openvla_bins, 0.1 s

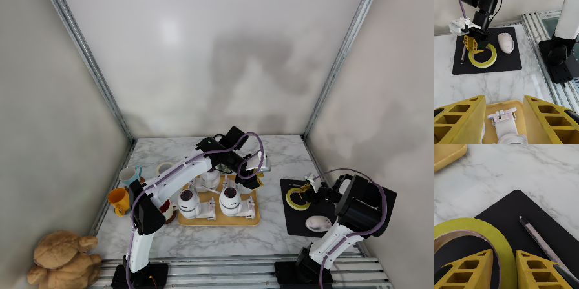R 409 226 869, -53 7 85, 71 -50 49, 22. L 159 130 649, 78 54 31, -21 70 -69, 35. Camera 841, -2 -69 -72

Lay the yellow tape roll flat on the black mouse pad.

128 130 131 128 128 128 0 119 125 131 127 123 125 98
